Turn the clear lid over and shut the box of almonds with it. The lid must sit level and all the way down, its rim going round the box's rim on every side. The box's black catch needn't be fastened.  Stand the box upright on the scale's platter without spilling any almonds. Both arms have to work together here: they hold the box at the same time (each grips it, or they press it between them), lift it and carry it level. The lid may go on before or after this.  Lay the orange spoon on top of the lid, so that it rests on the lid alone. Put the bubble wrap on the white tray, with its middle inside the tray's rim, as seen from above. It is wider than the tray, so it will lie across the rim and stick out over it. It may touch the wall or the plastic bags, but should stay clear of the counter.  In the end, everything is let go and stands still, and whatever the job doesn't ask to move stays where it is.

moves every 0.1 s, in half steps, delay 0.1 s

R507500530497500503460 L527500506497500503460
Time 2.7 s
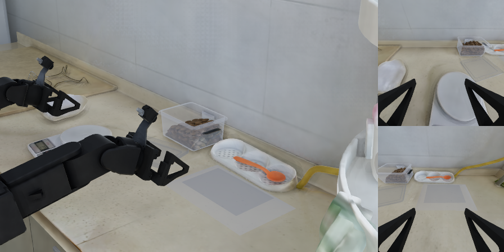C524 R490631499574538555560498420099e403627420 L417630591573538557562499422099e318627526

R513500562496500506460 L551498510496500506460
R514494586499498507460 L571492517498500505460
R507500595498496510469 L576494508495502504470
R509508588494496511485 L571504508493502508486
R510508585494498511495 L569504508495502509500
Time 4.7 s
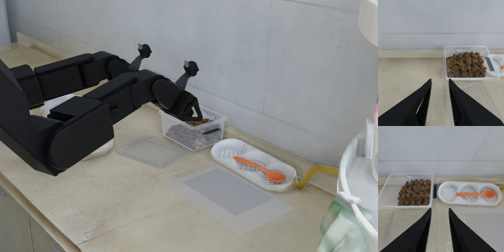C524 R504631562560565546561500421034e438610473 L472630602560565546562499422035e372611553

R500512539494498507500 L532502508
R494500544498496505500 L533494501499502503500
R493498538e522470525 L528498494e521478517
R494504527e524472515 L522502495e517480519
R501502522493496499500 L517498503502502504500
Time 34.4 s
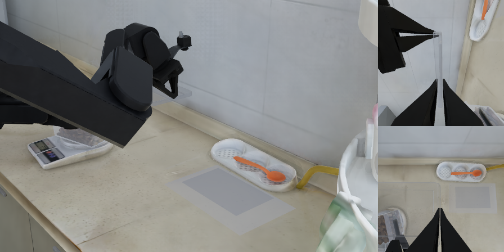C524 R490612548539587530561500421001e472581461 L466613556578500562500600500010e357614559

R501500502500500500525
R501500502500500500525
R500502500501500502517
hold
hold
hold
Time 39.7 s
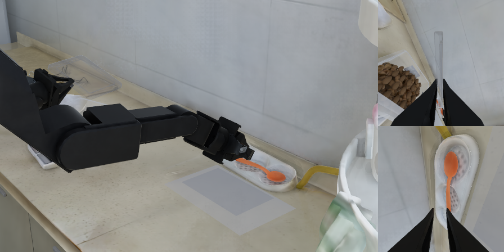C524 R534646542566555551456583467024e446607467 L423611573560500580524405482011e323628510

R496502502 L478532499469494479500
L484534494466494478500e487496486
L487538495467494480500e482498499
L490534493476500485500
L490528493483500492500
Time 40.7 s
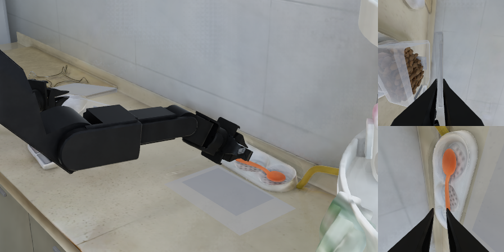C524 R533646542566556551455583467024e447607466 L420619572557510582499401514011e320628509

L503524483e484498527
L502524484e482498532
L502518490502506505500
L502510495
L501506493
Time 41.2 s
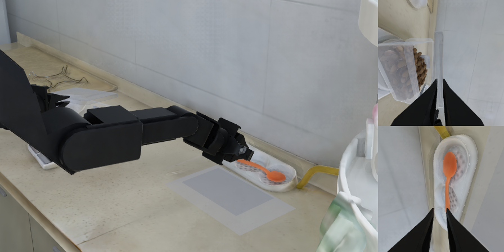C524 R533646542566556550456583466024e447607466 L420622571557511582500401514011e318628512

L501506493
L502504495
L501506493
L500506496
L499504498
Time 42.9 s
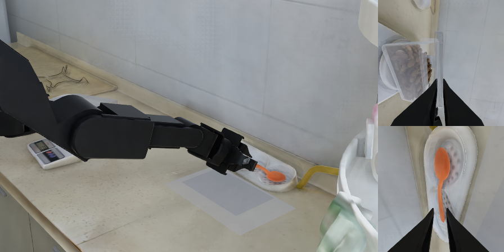C524 R536654544566556550456583466024e453601469 L420626570556511582500401513010e317627515

R508508507 L510510489e507502515
R507508506 L510512489501500506500e505500520
R507508506 L507514492504504509500
R506508504 L502518495505502511500
R506508504 L502520495506502513500
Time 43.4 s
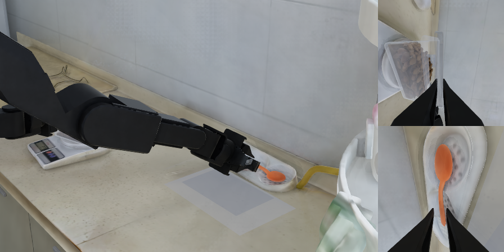C524 R538655545566555551456584467024e457596471 L420627569555511583503401512011e317627517

R503506503 L504516494501502508500
R497508499 L503514497
R497506499 L503512497
L501512497
L501512497
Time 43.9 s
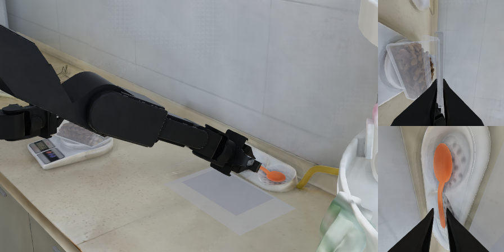C524 R538656546566556551456583466024e460591473 L420627568555511583505401510011e316627518

L501512497
R503494501 L501510497
R501496502 L501508497
R501496502 L502506499
R503494503 L502506499
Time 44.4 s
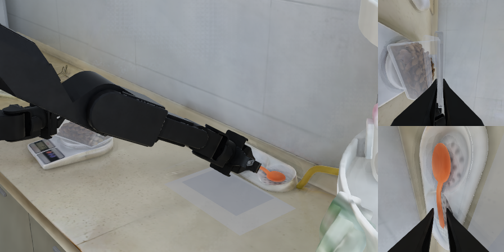C524 R538656546565557550455582466024e460591473 L420628568555512583506401510011e317627518

R501496502 L500504500
L499504498
L499504498
L499504498
L499504498
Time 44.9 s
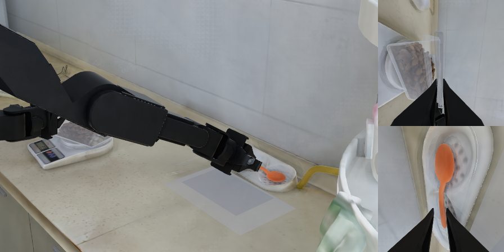C524 R539655546566556550455583466024e460591473 L421628568555512583507401510011e317627518

hold
hold
hold
hold
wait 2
L498502501501500502514
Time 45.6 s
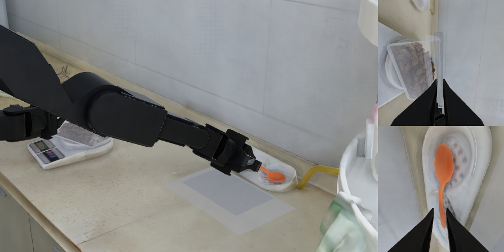C524 R539655546566556550456583466024e460592473 L421628568555512583507401510011e317627518

L498502501501500502506
L498496501
hold
hold
hold
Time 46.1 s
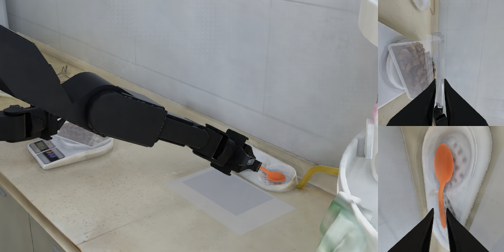C524 R539655546566556550456583466024e460591473 L421629568555512582507401510016e317627518

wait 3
R503500501 L495498494
L492498488
R497510499 L490498483
L486498478
L485498476
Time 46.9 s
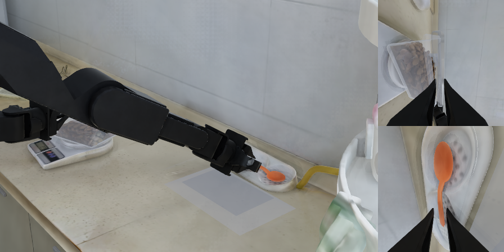C524 R538656546566556551456583466024e461590474 L420629567556512582508401509015e316627517

R504500498 L486496478
R504500498 L488496483
R504498500 L489496485
R506496499 L486494484
R504500500 L486492482e483496501
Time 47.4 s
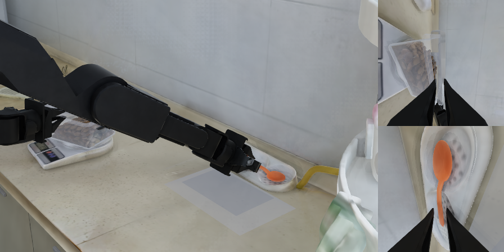C524 R538656547565556551455583466024e462588474 L418629563556513582508401510015e314627515

R504502498 L486490484e486496502
R501504497 L494488492
R502502499 L495488498
L496488500
L496488500
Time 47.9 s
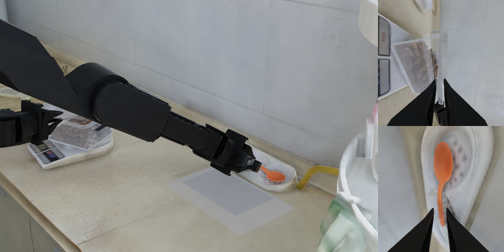C524 R539656546566556550455583466024e462588475 L417629561555513582509401510015e312626515

L496488500
L496488502
L502482505502500495500
L503484507
L503486507
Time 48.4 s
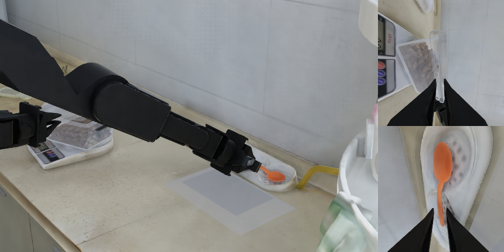C524 R539656546566556550455583466024e462588475 L416630560556515582510401511015e311626515

L502488505
L502490505
L504492505
L502494505
L503494503
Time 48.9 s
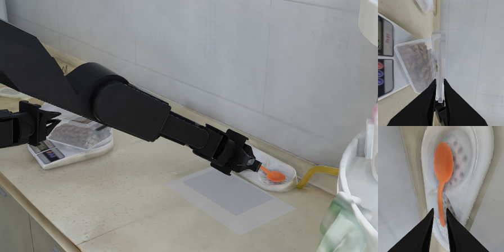C524 R539656546566556550455583466024e462587475 L416629561556514582509401510015e311626515

hold
hold
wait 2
R500500500 L500500500500500500495
L500500500500500500495
L500500500500500500492
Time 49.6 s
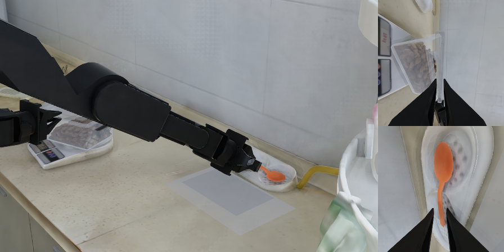C524 R539656546566556550455583466024e462587475 L416629561556513582509401510012e311626515

L500500500500500500493
L500502500500500500494
L500506500500500500495
L499506498498500501495
R494496496 L499502498498500501504
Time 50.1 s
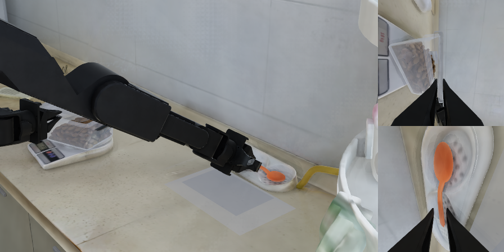C524 R539656546566556550455583466024e461588474 L416628561556512582508401510010e312626515

R490490493
R489482490e442590463 L499504498
R491466495509500490500e442584464 L499504498
R497454503510500487500 L498494501502500499500
R505446511510500487500 L499482503
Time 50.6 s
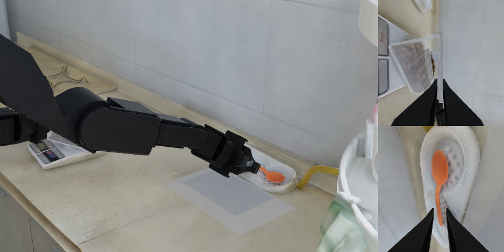C524 R537655542566557549455582465024e455599469 L416628561556513582507401510010e312626515

R510444517510500489500 L500472509503500497500
R513446520512500488500 L499462513503500492500
R513452518512500488500 L501460528498502486500
R512458517510500489500 L504460542493502484500
R510462513509500490500 L501472532500498489500
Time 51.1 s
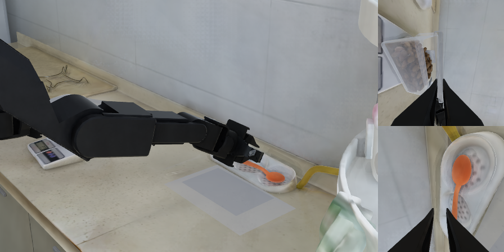C524 R541646544571548552462588471024e453601468 L417625563558514580504401514010e312626516

R507472510506500495500 L502480514504498494500
R505472511506500495500 L504498498
R506470513506500493500 L505504496
R508470512506500493500 L505504496
R505476511505500496500 L505506496
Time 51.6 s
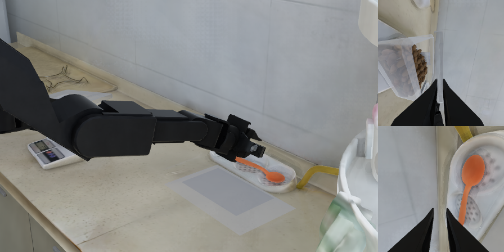C524 R542642545573543553466590474024e453601468 L417622566558511581499401515010e312626517

R502482510 L505502496
R499488507 L503500497
R499490507 L503498497
R499488507 L503498497
R499490507 L503498497
R500490504
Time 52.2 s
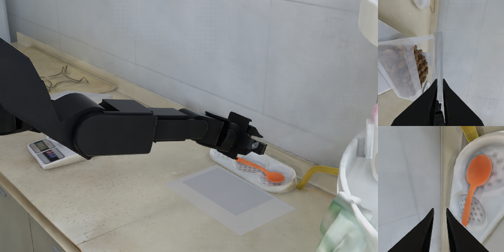C524 R543640545573542554467591474024e454601468 L417623565558511581499401514010e312626517

R499494503
R499496503
hold
R496504502
R496504502
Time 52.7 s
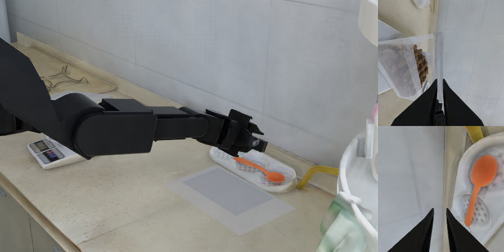C524 R543639546574541554467591475024e454601468 L417623565558511581500401513010e312626517

R497502503
hold
R496502502
R498504501
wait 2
R485520491494498507500 L505508496
R469538485489498514500 L507514490498500501500
R465538485489498514500 L507520490
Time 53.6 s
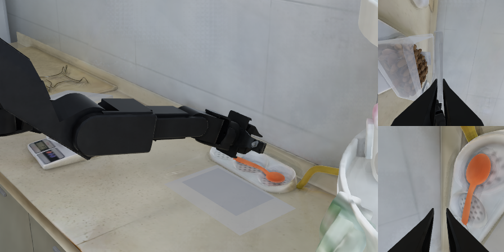C524 R541642544571547552462588472024e453601468 L418624565558511581500401513010e312626517

R464536488489498514500 L506516493
R478516495493498508500 L503512497
R491512500497498503500 L504508494
R496518502495498504500 L506506493
R493524499494498505500 L506504493
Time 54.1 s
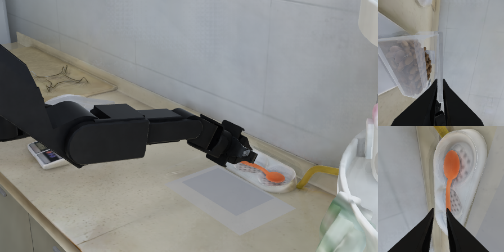C524 R536649543566556550455583467024e451604467 L419626563558511580500401514010e313627517

R499524503495498502500 L506504493499500503500
R505518506 L506502495
R504516505 L506500495e507502510
R504518500 L505500496501500502500e504500514
R504522500 L503504497502502505500
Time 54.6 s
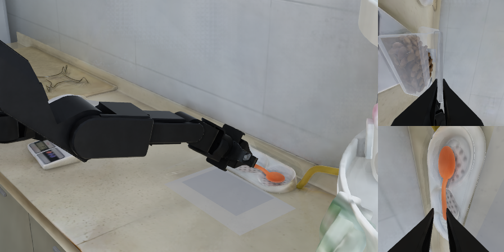C524 R536652544565557550454582466024e452602468 L419627562558512581501401514010e314627516

R507522501 L500506500
R505516496 L497508499503502507500
R501512493 L497510499506502508500
R500508491 L498506501504502505500
R502508490 L497506503
